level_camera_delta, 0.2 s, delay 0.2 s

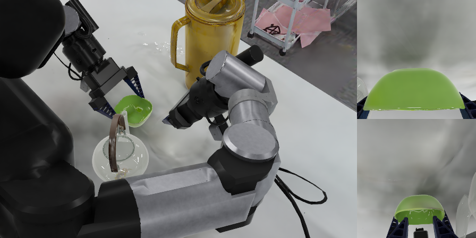R -23 848 692, -45 84 30, -55 0 -83, 28. L -125 899 759, 56 73 -39, 57 0 82, 92. Camera 946, 0 78 63, 100 0 0

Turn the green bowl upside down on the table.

R500500500500500500500 L493487510500500500496
